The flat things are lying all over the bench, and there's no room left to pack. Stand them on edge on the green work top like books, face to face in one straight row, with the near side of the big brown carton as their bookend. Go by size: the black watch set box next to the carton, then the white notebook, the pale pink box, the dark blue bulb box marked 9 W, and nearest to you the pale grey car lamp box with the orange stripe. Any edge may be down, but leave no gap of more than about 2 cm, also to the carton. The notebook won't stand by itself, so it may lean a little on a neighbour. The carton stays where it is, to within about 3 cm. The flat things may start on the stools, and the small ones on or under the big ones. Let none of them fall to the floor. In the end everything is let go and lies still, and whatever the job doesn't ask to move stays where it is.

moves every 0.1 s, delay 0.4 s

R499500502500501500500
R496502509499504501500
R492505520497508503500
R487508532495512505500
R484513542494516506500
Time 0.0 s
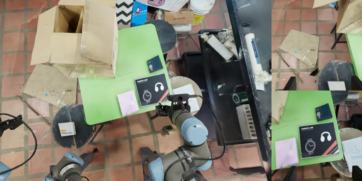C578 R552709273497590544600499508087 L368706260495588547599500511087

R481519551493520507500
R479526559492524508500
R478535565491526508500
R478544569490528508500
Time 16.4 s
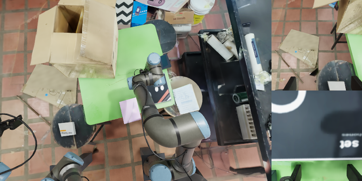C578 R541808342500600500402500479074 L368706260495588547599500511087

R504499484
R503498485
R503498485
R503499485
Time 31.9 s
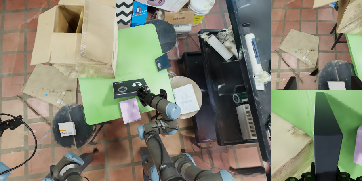C578 R511764300447571546508558419027 L368706260495588547599500511087

R440494490496505500490
R455495490498504500490
R472497494
R488500496
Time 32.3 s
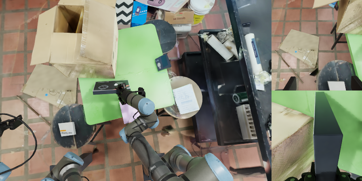C578 R484763302449575543502551414027 L368706260495588547599500511087

R497500499
hold
hold
hold
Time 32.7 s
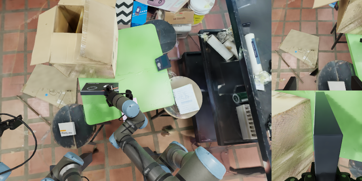C578 R466761299451576543497547412027 L368706260495588547599500511087

hold
R497501501499502498490
R495502502498504495490
R493501502498505494490
R495501502499504495490
R497502502500502498490
R499503502
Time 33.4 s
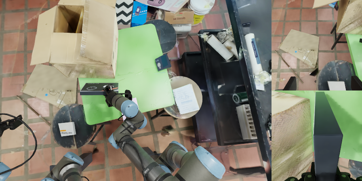C578 R465761299453577542497547412027 L368706260495588547599500511087

R499505502
R500505502
R500506502
R501505501
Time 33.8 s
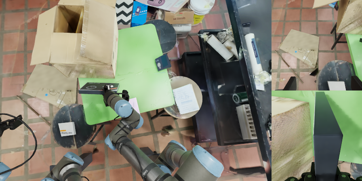C578 R463761300459580543496546411027 L368706260495588547599500511087

R501504501
R501503501
R500503502
R500504502
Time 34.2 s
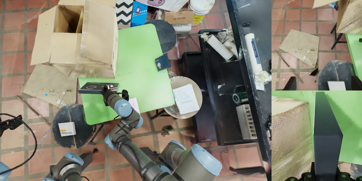C578 R463763301459580543496546411027 L368706260495588547599500511087

R500504502
R500503501
R501503501
R501504501
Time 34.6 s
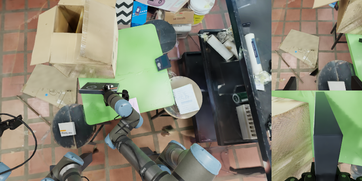C578 R463764301459580543496546411027 L368706260495588547599500511087

R501504501
R500504501
R500504501
R500503501
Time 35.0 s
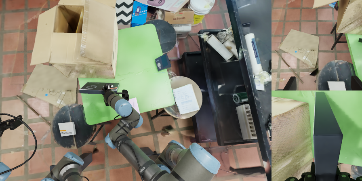C578 R463764301459580543496546411027 L368706260495588547599500511087

R500502501
hold
hold
hold
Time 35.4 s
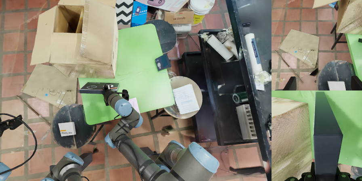C578 R463766301459580543496546411027 L368706260495588547599500511087

hold
R500500502500500500514
R500500504500500500506
R500497508500500500507
R500496511
R501495514
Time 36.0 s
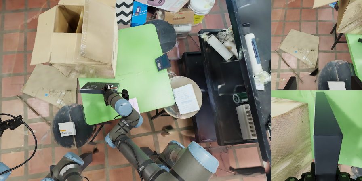C578 R463766302459580543496546411027 L368706260495588547599500511087

R501495514
R501495515
R500495515
R500497515
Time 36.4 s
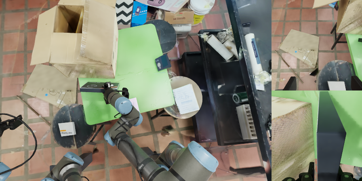C578 R463765304459580544495546411033 L368706260495588547599500511087

R500497514
R500498515500500500506
R500497515500500500506
R501498516500500500507
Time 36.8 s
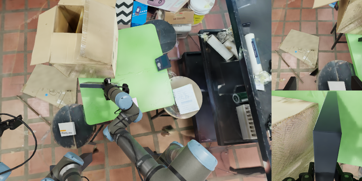C578 R464762310459580544495546411033 L368706260495588547599500511087

R501498515
R501499516
R500499515
R500500515
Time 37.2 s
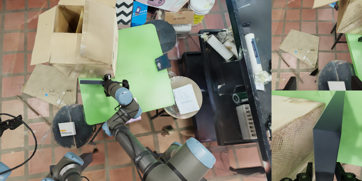C578 R464761316458580544495546411039 L368706260495588547599500511087

R500501515
R502496509
R503491502
R506487497
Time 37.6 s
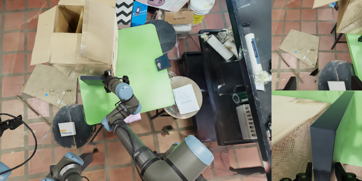C578 R464760322458580544495546412040 L368706260495588547599500511087

R507486499
R508486500
R508485500
R508485499
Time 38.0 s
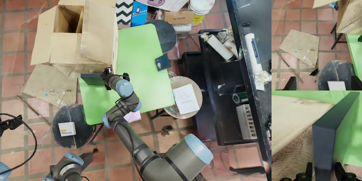C578 R465758324458580544495546411040 L368706260495588547599500511087

R508485499
R508485497
R508485496
R508486494
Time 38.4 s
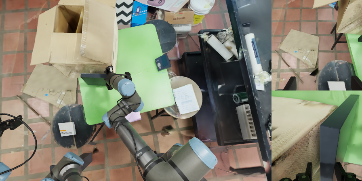C578 R467753324458580544495546411040 L368706260495588547599500511087

R507487494
R508486494499500500523
R508487494499500499523
R509487493499501499534
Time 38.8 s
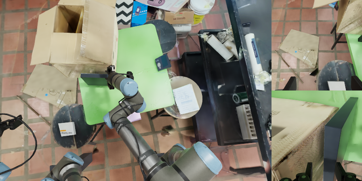C578 R470749323458580544495546411040 L368706260495588547599500511087

R508487492500502499521
R508488492500502500511
R508488492
R508489492499501499500
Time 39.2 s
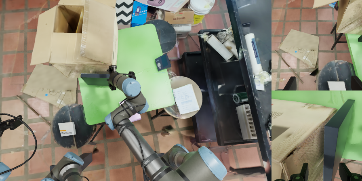C578 R473744321459580543495545411059 L368706260495588547599500511087

R509488492499502499500
R505493495
R502496497
R500501498
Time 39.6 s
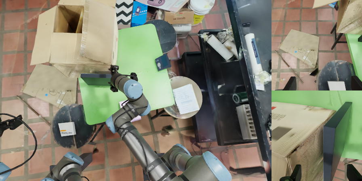C578 R476739318460580544494546411075 L368706260495588547599500511087

hold
hold
R507506504498502499500
R526519518495508498500
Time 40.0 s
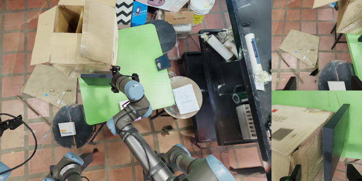C578 R477736317461581544493545411075 L368706260495588547599500511087

R556537536491517497500
R589556549486526496500
R618571552482533495500
R584550534488523497500
R597556527487526497500
R617566519484530497500
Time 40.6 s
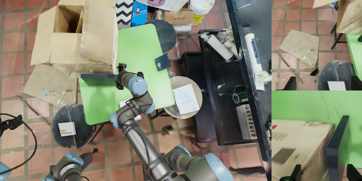C578 R490745324469585542482539410075 L368706260495588547599500511087

R606560515485527497500
R605559502486527498500
R614563490485529499500
R603556491487526499500
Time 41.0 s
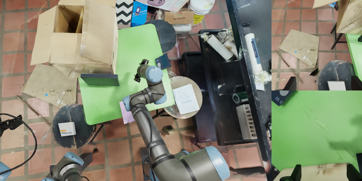C578 R526766336485593534453524415075 L368706260495588547599500511087

R589550481488523500500
R582547475489522500500
R596555467487526501500
R558534477492516501500
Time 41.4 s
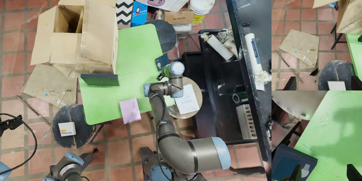C578 R564787336496598520428511432075 L368706260495588547599500511087

R526516489496507500500
R506504497
hold
hold
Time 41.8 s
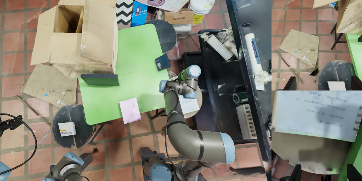C578 R598806326499600505410501457075 L368706260495588547599500511087

hold
R499505502498504500500
R498510505497507500500
R499514504498506500500
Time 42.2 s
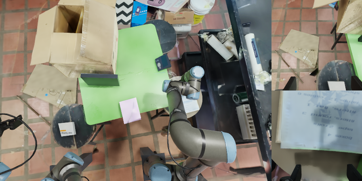C578 R602809324500600503408501461075 L368706260495588547599500511087

R500515500
R501516497
R501517497
R502516496
R502515496
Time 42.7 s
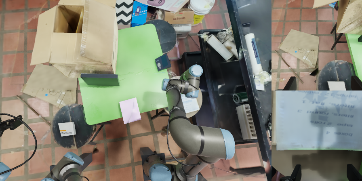C578 R602812325500600500406500466075 L368706260495588547599500511087

R504510492
R505505488
R507501485
R506498486
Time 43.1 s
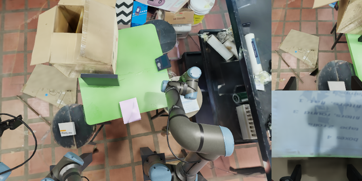C578 R602817324500600500406500466075 L368706260495588547599500511087

R507499486
R506499485
R507499485
R506498485
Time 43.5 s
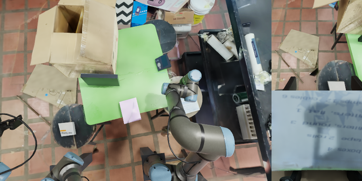C578 R603819320500600500406500466075 L368706260495588547599500511087

R507498486
R506499486
R507499486
R506499485
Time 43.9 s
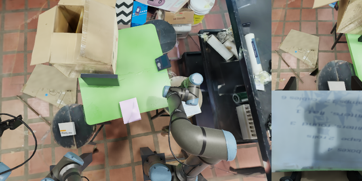C578 R605819314500600500406500466075 L368706260495588547599500511087

R507499485
R506499485
R507499486
R506498485
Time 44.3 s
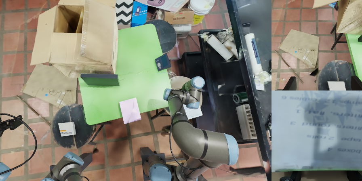C578 R607819309500600500406500466075 L368706260495588547599500511087

R507499485
R506499485
R504499491
R504499492
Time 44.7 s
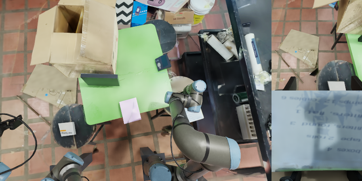C578 R608819304500600500406500466075 L368706260495588547599500511087

R504499492
R505499490
R503499495
R502499499
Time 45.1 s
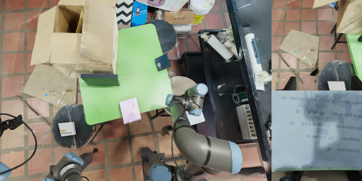C578 R610819299500600500406500466075 L368706260495588547599500511087

R499496504
R498493506
R498489507
R499488505
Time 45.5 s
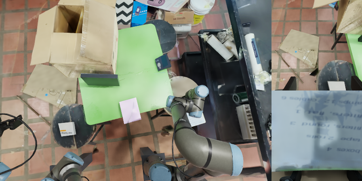C578 R611819296500600500406500466075 L368706260495588547599500511087

R500487504
R499486502
R500486502500500499488
R499486502500500499488
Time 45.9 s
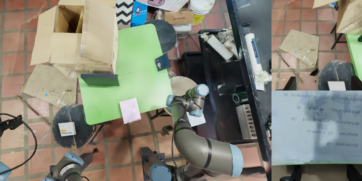C578 R611817297500600500406500466075 L368706260495588547599500511087

R500491502500500500488
R500495502
R500498501
hold
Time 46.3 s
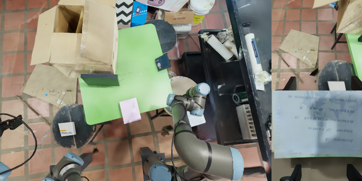C578 R610813298500600500406500466074 L368706260495588547599500511087

hold
hold
R502497496500499500500
R506492484501496500500
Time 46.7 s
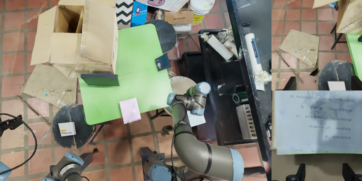C578 R610811298500600500406500466063 L368706260495588547599500511087

R510485466502492500500
R514479448504488500500
R514476435505485500500
R512477425506483499500
R508479419506482499500
R504484418506481498500
R499489420506482497500
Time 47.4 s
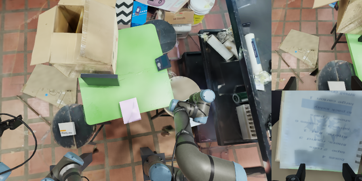C578 R614805285500600503410501456063 L368706260495588547599500511087

R495494428505483497500
R493498439505486497500
R493501454503489498500
R495502471502493498500
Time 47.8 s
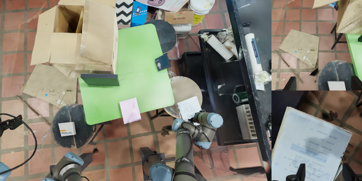C578 R615798256500600510422506437063 L368706260495588547599500511087

R498501488501497499500
R499500496
hold
hold
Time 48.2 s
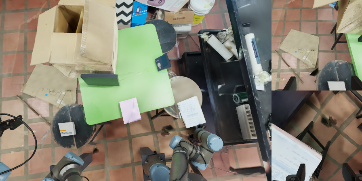C578 R612798235501599515434512426063 L368706260495588547599500511087

hold
hold
R502503502505495499500
R505506504510490498500
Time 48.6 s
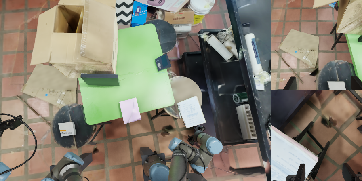C578 R612798233502599516436513425063 L368706260495588547599500511087

R507508505514486497500
R507508505515486497500
R506508505515486498500
R506508505515486498500
R506508505514486498500
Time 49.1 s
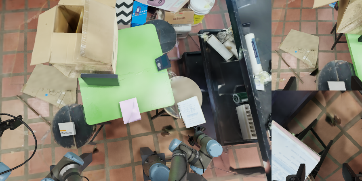C578 R613799234502597524442520421063 L368706260495588547599500511087

R506508505515486497500
R506508505515486497500
R506508505515486497500
R507507505515486497500
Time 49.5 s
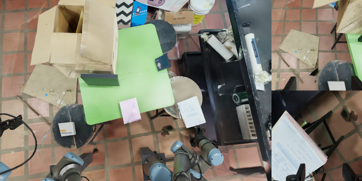C578 R615802236500591542457537418063 L368706260495588547599500511087

R507507506515486497500
R507507505515486498500
R507507506515486498500
R507507505515486498500
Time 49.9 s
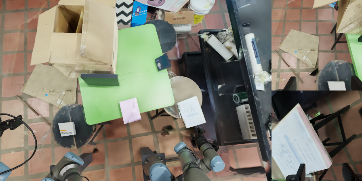C578 R617805238494582557474554420063 L368706260495588547599500511087

R506507505515486497500
R506508504515486497500
R506508505515486497500
R506508505515486498500
